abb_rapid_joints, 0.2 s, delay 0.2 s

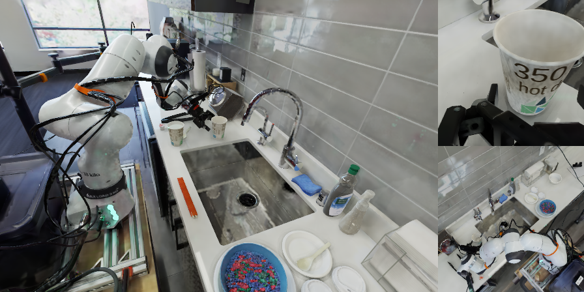R joints 50 55 7 -83 -66 97 -39, 521 391 57, 56 -68 -46, -77 -64 0, 88. Camera 129 -602 657, 33 76 -56, 93 -36 5
MoveAbsJ [50.4,55.0,7.3,-83.2,-65.5,96.5,-39.5], vmax, fine, tool0;
g_MoveTo 88.2;

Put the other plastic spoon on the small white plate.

MoveAbsJ [52.6,55.4,10.4,-77.0,-58.4,91.0,-40.4], vmax, fine, tool0;
g_MoveTo 87.7;
